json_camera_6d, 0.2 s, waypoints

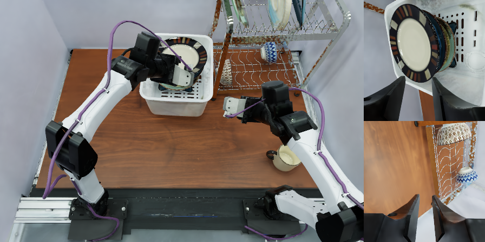R 238 -53 875, -32 -26 91, 13 -96 -23, 20. L -46 -185 890, 56 -14 82, -13 96 26, 40. Camera 971, 1 -48 -88
{"right": {"position": [0.238, -0.053, 0.875], "rotation": [-0.940, -0.043, -0.339, 0.128, -0.964, -0.231], "gripper": 0.020}, "left": {"position": [-0.046, -0.185, 0.890], "rotation": [0.819, 0.256, -0.514, -0.135, 0.956, 0.261], "gripper": 0.040}}

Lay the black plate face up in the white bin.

{"right": {"position": [0.238, -0.053, 0.875], "rotation": [-0.940, -0.043, -0.338, 0.127, -0.965, -0.231], "gripper": 0.021}, "left": {"position": [-0.072, -0.109, 0.877], "rotation": [0.862, 0.200, -0.466, -0.116, 0.972, 0.203], "gripper": 0.040}}
